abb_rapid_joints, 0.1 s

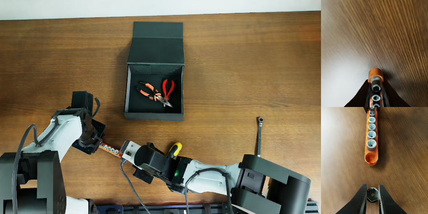R joints 66 101 39 13 3 2, 173 116 36, 31 60 -74, 89 -46 1, 15. L joints 0 92 43 -41 0 -63, 236 247 18, -1 -1 -100, 89 -45 0, 16. Camera 28 29 896, 35 0 -94, -3 -100 -1
T_ROB_R: MoveAbsJ [65.9,100.9,39.4,13.4,2.7,1.9], vmax, fine, tool0;
T_ROB_R: g_MoveTo 14.5;
T_ROB_L: MoveAbsJ [-0.1,92.4,43.5,-40.9,0.2,-63.1], vmax, fine, tool0;
T_ROB_L: g_MoveTo 15.6;

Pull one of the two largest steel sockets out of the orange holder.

T_ROB_R: MoveAbsJ [66.0,100.8,36.7,16.6,2.7,2.2], vmax, fine, tool0;
T_ROB_R: g_MoveTo 0.0;
T_ROB_L: MoveAbsJ [0.2,92.4,43.5,-40.7,0.2,-63.1], vmax, fine, tool0;
T_ROB_L: g_MoveTo 0.0;
